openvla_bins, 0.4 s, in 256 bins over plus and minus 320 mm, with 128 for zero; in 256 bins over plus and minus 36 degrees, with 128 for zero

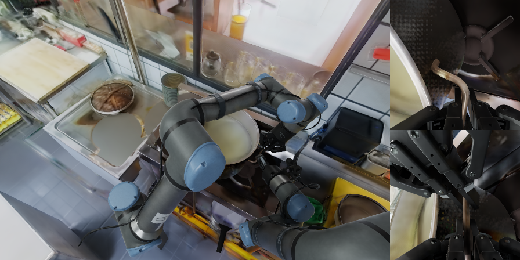R 272 116 923, -19 -44 88, 49 73 47, 9. L 297 92 941, -44 61 66, 81 59 -1, 9. Camera 1006, 0 -59 -81

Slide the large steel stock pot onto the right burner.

130 129 127 128 128 128 0 130 128 127 128 128 128 0
